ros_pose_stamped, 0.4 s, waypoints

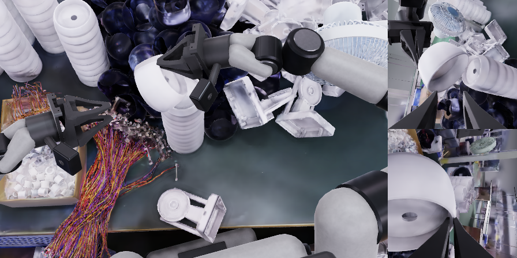R 417 25 477, 28 88 -38, 24 31 92, 4. L 356 153 449, 14 -96 -23, -42 15 -90, 28. Camera 25 69 1147, 35 -9 -93, -26 -97 0
right_pose: {position: {x: 0.4168, y: 0.0247, z: 0.4774}, orientation: {x: 0.184, y: 0.809, z: 0.556, w: 0.048}}
right_gripper: {position: 0.0042}
left_pose: {position: {x: 0.3562, y: 0.1526, z: 0.4492}, orientation: {x: 0.211, y: -0.754, z: 0.617, w: 0.080}}
left_gripper: {position: 0.0280}

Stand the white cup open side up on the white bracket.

right_pose: {position: {x: 0.4140, y: 0.0221, z: 0.4874}, orientation: {x: 0.217, y: 0.737, z: 0.640, w: 0.021}}
right_gripper: {position: 0.0000}
left_pose: {position: {x: 0.3652, y: 0.1406, z: 0.4353}, orientation: {x: 0.211, y: -0.716, z: 0.648, w: 0.151}}
left_gripper: {position: 0.0278}
